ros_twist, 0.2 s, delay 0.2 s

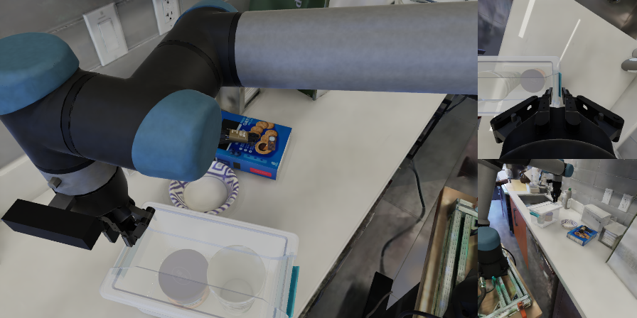R 505 445 168, 0 1 -100, 84 54 1, 22. Camera 223 471 607, 46 -44 -77, -69 -72 0

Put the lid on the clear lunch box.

twist: {linear: {x: 0.001, y: 0.000, z: 0.037}, angular: {x: -0.01, y: 0.01, z: 0.00}}
gripper: {position: 0.065}
